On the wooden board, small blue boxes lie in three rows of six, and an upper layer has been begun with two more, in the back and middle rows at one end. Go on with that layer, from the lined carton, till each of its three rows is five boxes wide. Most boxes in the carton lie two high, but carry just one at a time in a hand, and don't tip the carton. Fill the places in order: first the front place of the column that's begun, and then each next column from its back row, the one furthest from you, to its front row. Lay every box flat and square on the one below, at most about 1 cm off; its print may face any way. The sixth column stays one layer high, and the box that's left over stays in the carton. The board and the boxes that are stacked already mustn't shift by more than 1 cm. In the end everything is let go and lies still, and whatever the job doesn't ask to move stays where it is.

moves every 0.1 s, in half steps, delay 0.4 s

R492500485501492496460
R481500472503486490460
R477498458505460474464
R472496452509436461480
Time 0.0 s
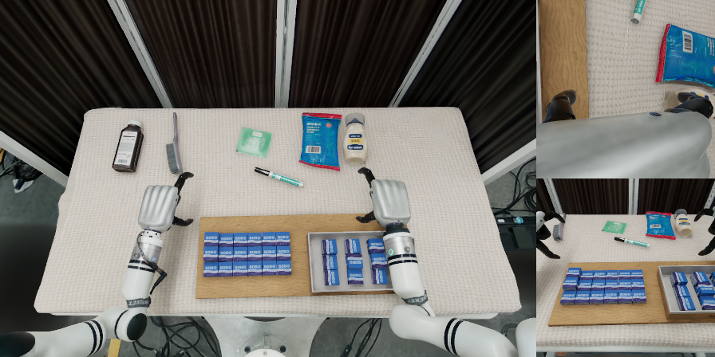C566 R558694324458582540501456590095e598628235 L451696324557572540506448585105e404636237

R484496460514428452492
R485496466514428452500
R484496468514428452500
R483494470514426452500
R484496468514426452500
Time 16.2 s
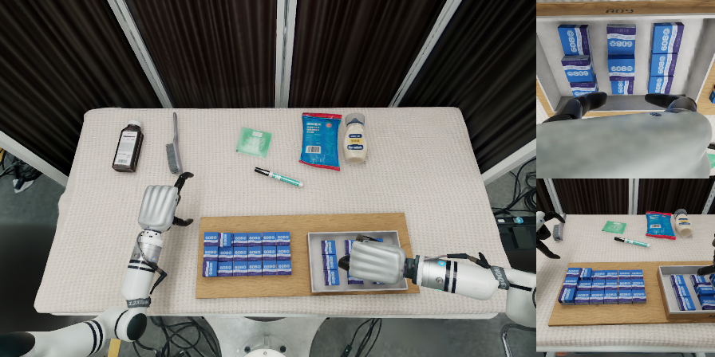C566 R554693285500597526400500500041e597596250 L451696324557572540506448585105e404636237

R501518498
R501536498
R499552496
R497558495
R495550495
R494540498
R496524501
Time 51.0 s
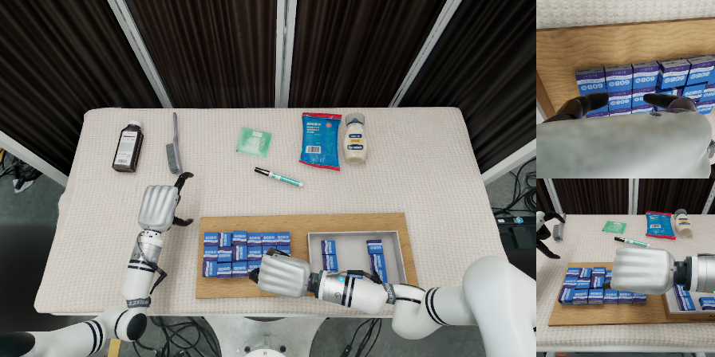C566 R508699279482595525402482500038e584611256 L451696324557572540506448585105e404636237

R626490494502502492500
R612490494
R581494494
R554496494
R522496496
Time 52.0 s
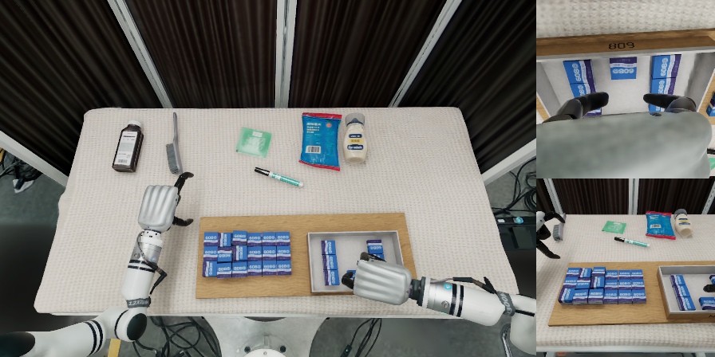C566 R554696276496596526400495502038e600600246 L451696324557572540506448585105e404636237

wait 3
R499518498
R499536496
R498550493498498499500
R497556495
R495548496
R495540496
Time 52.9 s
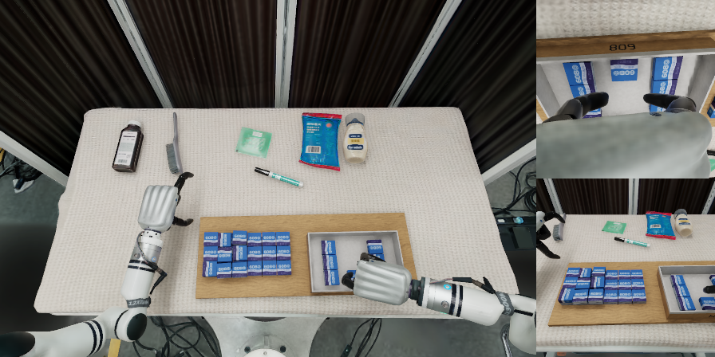C566 R554700276496596526400495502038e600604246 L451696324557572540506448585105e404636237

R496524499
R498514499
R499504502502500501469
R499500502502500501469
R499482502500500500482
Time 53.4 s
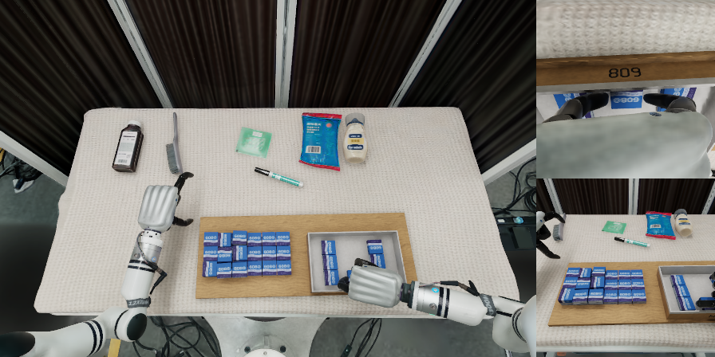C566 R554711275496597525400495501038e599614245 L451696324557572540506448585105e404636237

R499466502500500500482
R482444513502500501482
R463432521
R421448542501500504490
R395474555501500504490
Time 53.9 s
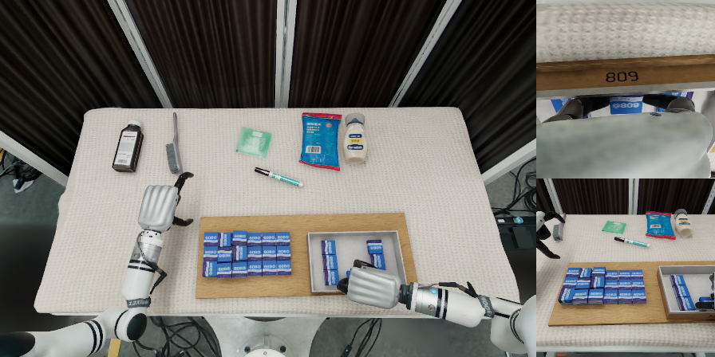C566 R554708275495597525400494501033e598612246 L451696324557572540506448585105e404636237

R371490557500498508490
R368498554499496510490
R366502553500496508490
R366504553500498506490
R376506548
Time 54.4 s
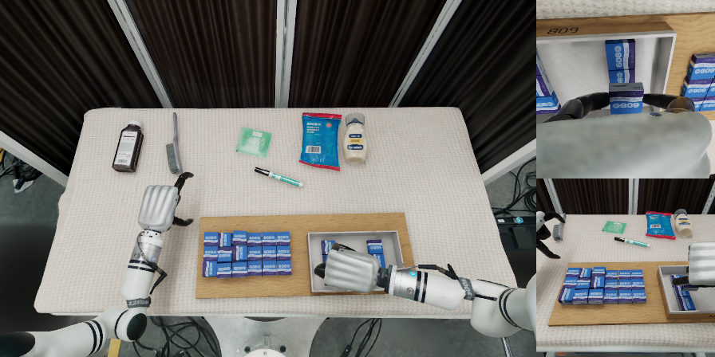C566 R532698285491596526400490500033e591604253 L451696324557572540506448585105e404636237

R390510543499500502490
R423518528
R454526516
R482520505
R491506502
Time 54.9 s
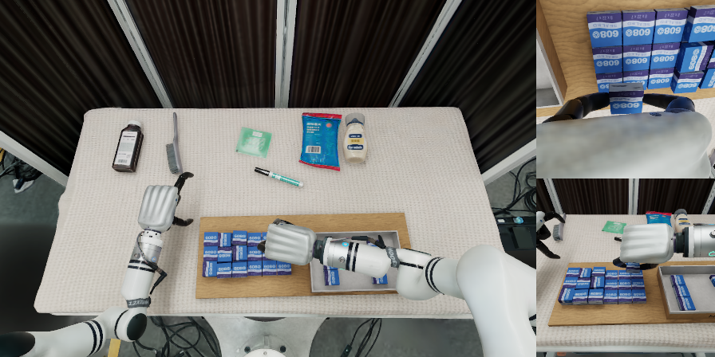C566 R501698298485596525401485499033e576609261 L451696324557572540506448585105e404636237

hold
hold
hold
hold
hold
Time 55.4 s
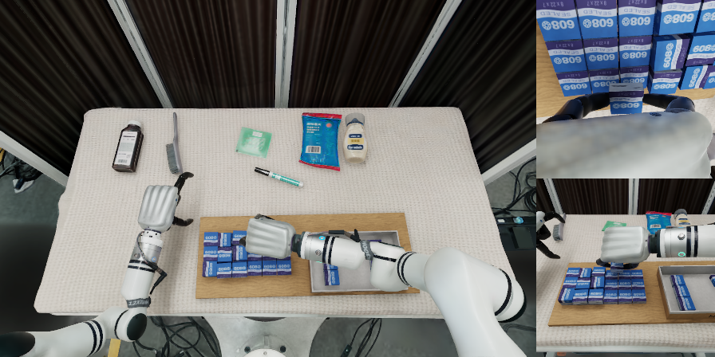C566 R495702300485596525401485499033e569615261 L451696324557572540506448585105e404636237

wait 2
R500512500
R499524502
R501528496
R500526494
R499518496
R499512496
R501504496499498502517
R501502496499498502517
R501502498500500500512
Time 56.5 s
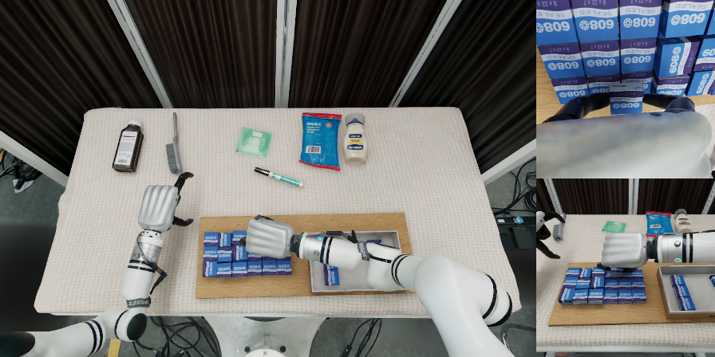C566 R495707301485596526401485499033e567619260 L451696324557572540506448585105e404636237

R501502496500500500505
hold
hold
R497498503500500506500
R492494506500500515500
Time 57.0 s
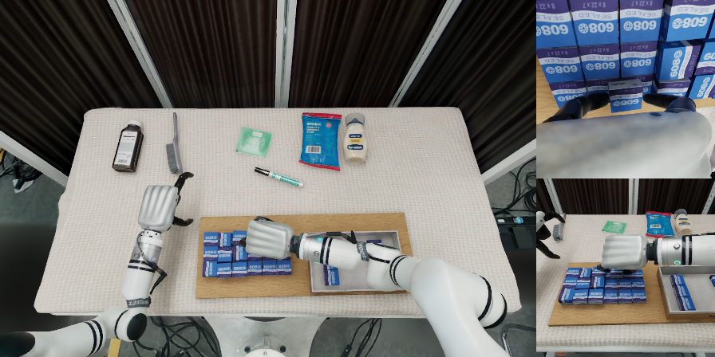C566 R495708300485595525401484499038e567621259 L451696324557572540506448585105e404636237

R485496500500498515500
R481498495501498513500
R481500495500500508500
R485500496
R492488498
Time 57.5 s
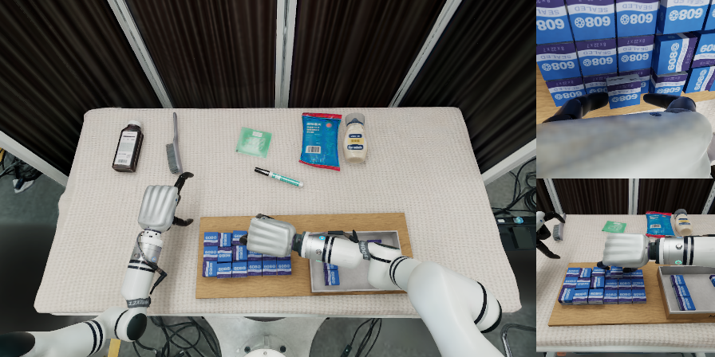C566 R493707302477594526403476499038e566624258 L451696324557572540506448585105e404636237

R500480500
R520470502
R535464500
R576472490504500495522
R611484482505500491522
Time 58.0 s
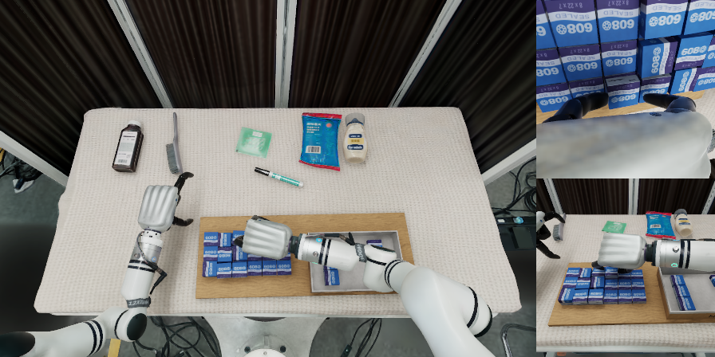C566 R491705300474593525404474498038e567625257 L451696324557572540506448585105e404636237

R636490476507502483512
R640488475510502478500
R643488474508502477500
R644488477508502477500
R644488475508502479500
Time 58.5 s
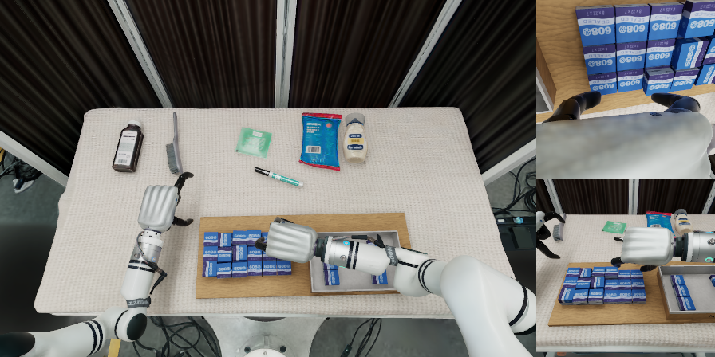C566 R515699296482594529402482497056e581613257 L451696324557572540506448585105e404636237

R643488472507502483500
R630490475505502491500
R621492478
R584494482
R556496487
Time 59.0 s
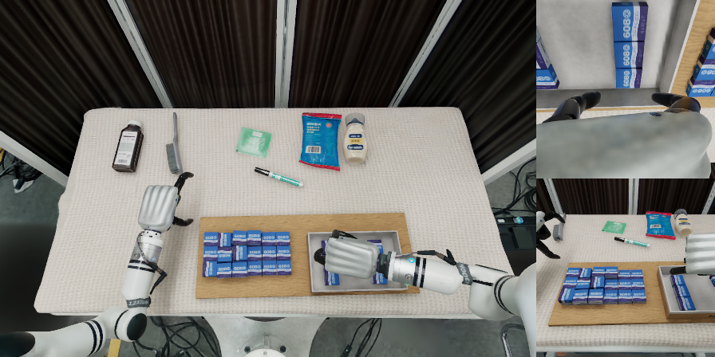C566 R551697288499594535400499498056e595604251 L451696324557572540506448585105e404636237

R523496494
R507500498
hold
hold
hold
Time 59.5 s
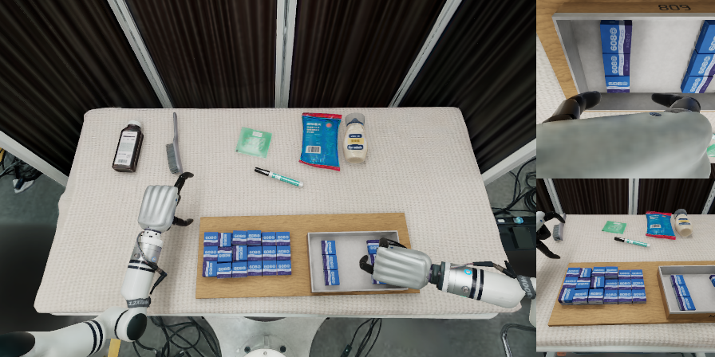C566 R568696286500593536400500498056e601606245 L451696324557572540506448585105e404636237

R499520498
R499538498
R495552495
R495556496
R495550496
R494540498
R496524501
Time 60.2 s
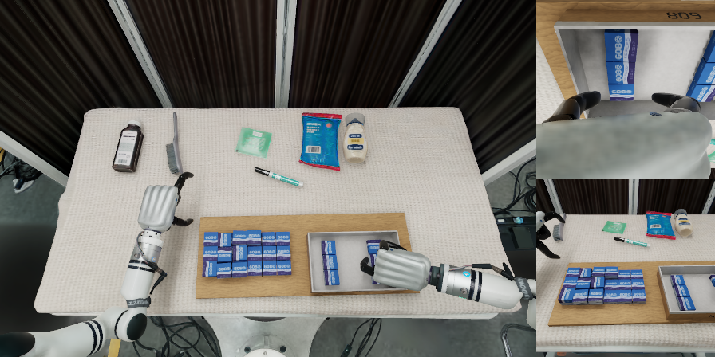C566 R568702285500593536400501498056e600611243 L451696324557572540506448585105e404636237

R496514499
R498504501500500500460
R499500502500500500460
R499484502500500500475
R501470502500500500483
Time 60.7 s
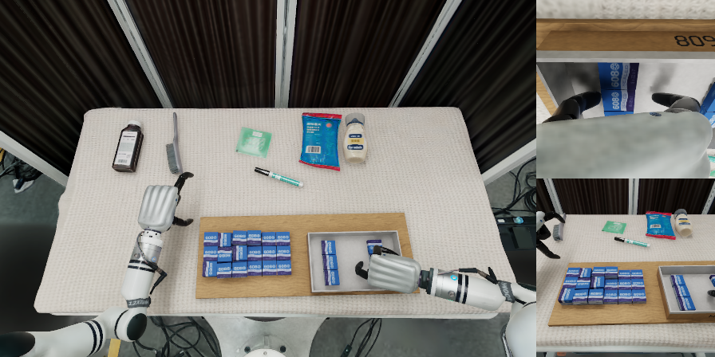C566 R567711284500593536400500498056e598621240 L451696324557572540506448585105e404636237

R488448505500500500483
R471434506502500501483
R431446509501502504490
R398466515500502506490
R374486512499500510490
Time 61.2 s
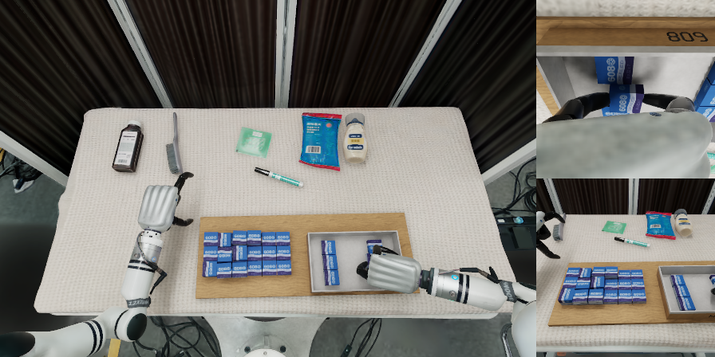C566 R565706284499594535400500497032e598616243 L451696324557572540506448585105e404636237

R370496511499502510490
R367502508497502512490
R365502505497500512490
R365502507499500510490
R363502505497500510490
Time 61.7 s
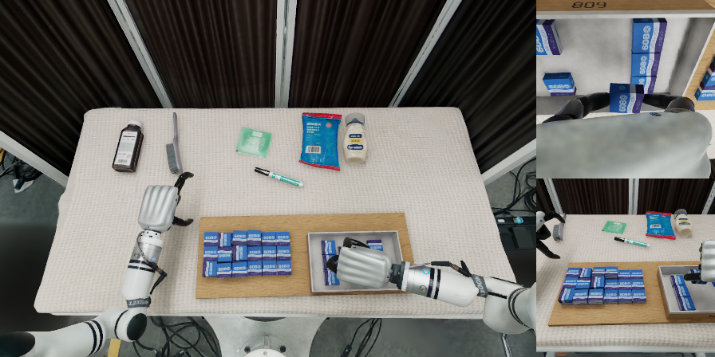C566 R540698287493593537400493498032e594606251 L451696324557572540506448585105e404636237

R376508504498500506490
R391512502
R426520498
R455522498
R484518499
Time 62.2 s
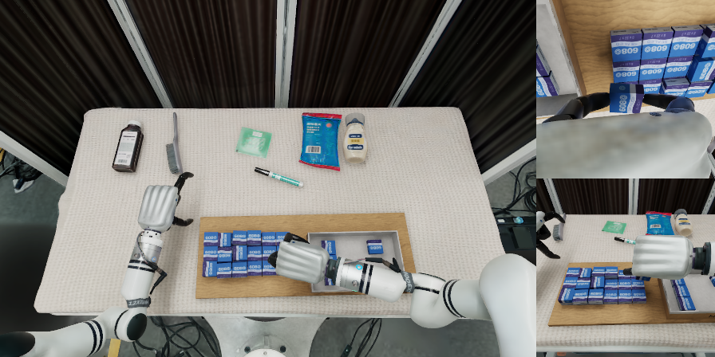C566 R504698290485592537401485498032e582611257 L451696324557572540506448585105e404636237

R492504500
hold
hold
hold
R499514502500500500504
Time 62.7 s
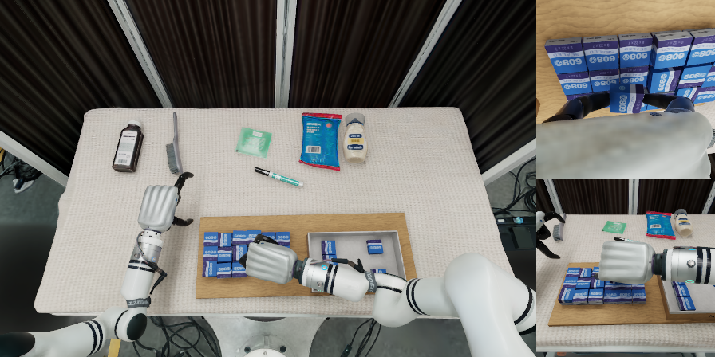C566 R495702289485592536401485498032e576616259 L451696324557572540506448585105e404636237

R501526502
R500528500
R498524499
R498516499
R500512500
R500504500499500502518
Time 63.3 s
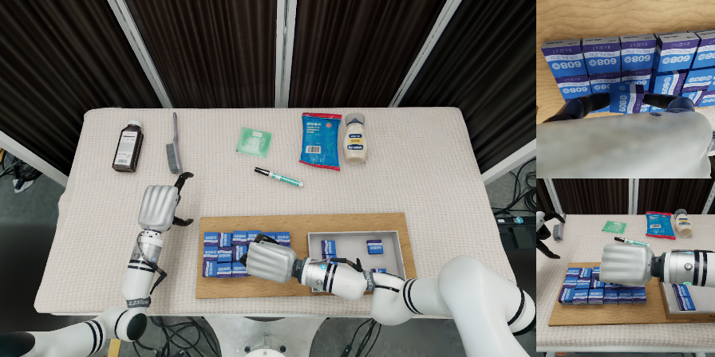C566 R496706291485592536401485498032e575619258 L451696324557572540506448585105e404636237

R501502498500500500518
R499500498500500500508
hold
hold
hold
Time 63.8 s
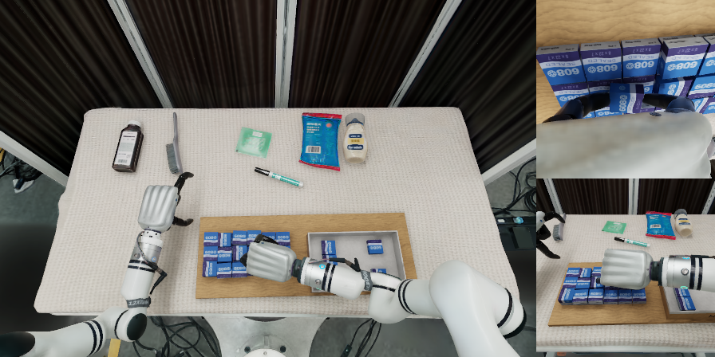C566 R495708291485592536401484498037e573622257 L451696324557572540506448585105e404636237

R497498503500500508500
R492496506499500516500
R485496500500498515500
R480496496501498513500
R482498497500500508500
R485500496
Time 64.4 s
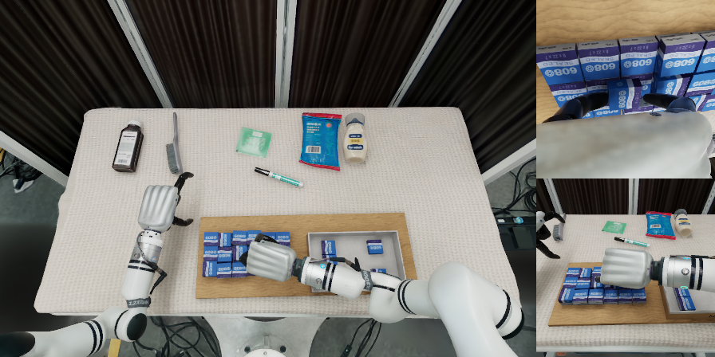C566 R495707292479591535402478499038e573624256 L451696324557572540506448585105e404636237

R492490498
R501480498
R521470500
R536464498
R577472491500500494511
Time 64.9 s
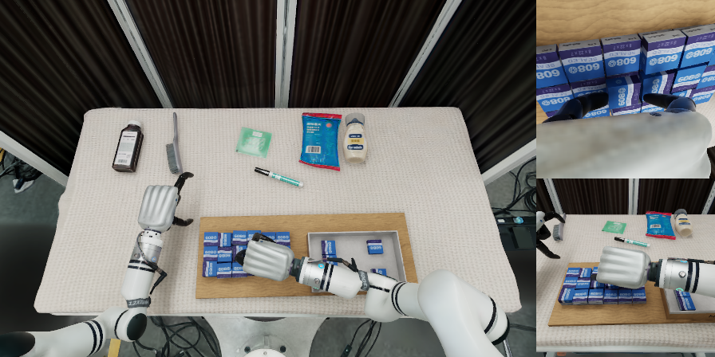C566 R491706291475590535404473499038e573626255 L451696324557572540506448585105e404636237

R611484482497500489511
R639490479495502482507
R641488478493502479500
R645486479492500477500
R646486477492500477500
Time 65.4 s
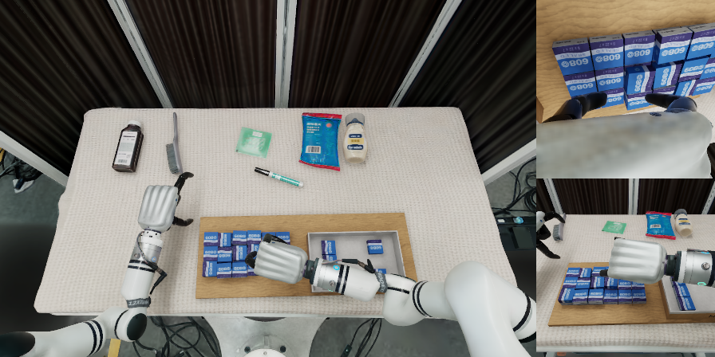C566 R509700287480592533402479499045e582615255 L451696324557572540506448585105e404636237

R646486477495502480500
R644488475497502482500
R633490478499500489500
R622490481
R586494483
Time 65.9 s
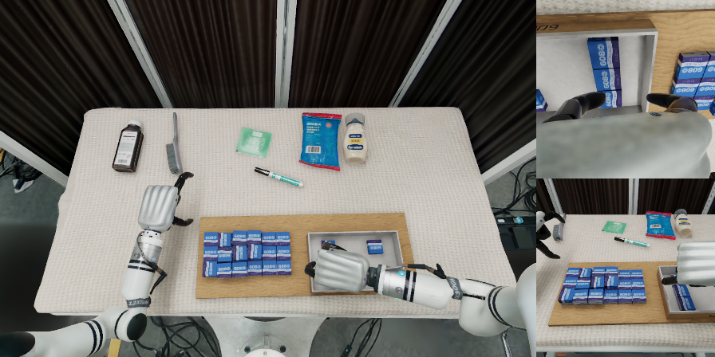C566 R541698281496596527400496501045e594602252 L451696324557572540506448585105e404636237

R558496485
R525496493
R507500496
hold
hold
